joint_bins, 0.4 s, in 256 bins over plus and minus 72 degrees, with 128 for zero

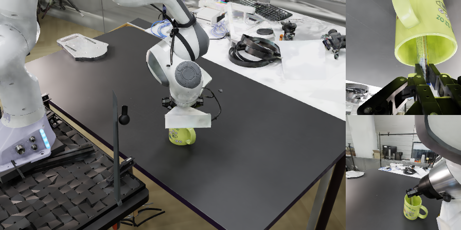R joints -51 21 9 -136 62 135 -144, 429 -224 119, 43 48 -76, -74 67 0, 17. Camera -383 -1014 907, 57 58 -59, 72 -70 0

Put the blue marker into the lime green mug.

127 123 127 127 125 125 131 219
